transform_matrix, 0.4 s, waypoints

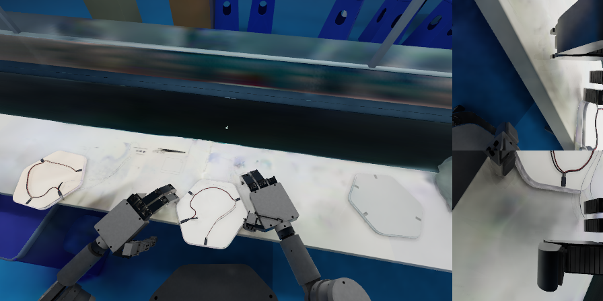R 428 -139 29, 8 16 -98, -97 22 -4, 124, tips -60 -27 152, -103 -169 146, -78 -189 142, -6 -90 64. L 398 178 -9, 12 -29 -95, 93 -30 21, 124, tips -62 49 146, -91 186 128, -72 216 121, -11 105 33. Camera 244 -41 623, 56 -1 -83, -1 -100 1
right matrix: -0.211 -0.975 0.076 0.428 -0.962 0.221 0.158 -0.139 -0.171 -0.040 -0.985 0.029; gripper: 0.124; thumb: -0.060 -0.027 0.152; index: -0.103 -0.169 0.146; middle: -0.078 -0.189 0.142; ring: -0.006 -0.090 0.064
left matrix: 0.350 0.929 0.124 0.398 0.908 -0.304 -0.289 0.178 -0.230 0.214 -0.949 -0.009; gripper: 0.124; thumb: -0.062 0.049 0.146; index: -0.091 0.186 0.128; middle: -0.072 0.216 0.121; ring: -0.011 0.105 0.033

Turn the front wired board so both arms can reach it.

right matrix: -0.220 -0.972 0.080 0.434 -0.959 0.231 0.167 -0.133 -0.181 -0.040 -0.983 0.031; thumb: -0.059 -0.028 0.152; index: -0.103 -0.170 0.146; middle: -0.079 -0.190 0.142
left matrix: 0.351 0.929 0.118 0.392 0.907 -0.306 -0.288 0.172 -0.231 0.208 -0.950 -0.011; gripper: 0.123; thumb: -0.061 0.049 0.146; ring: -0.011 0.105 0.032
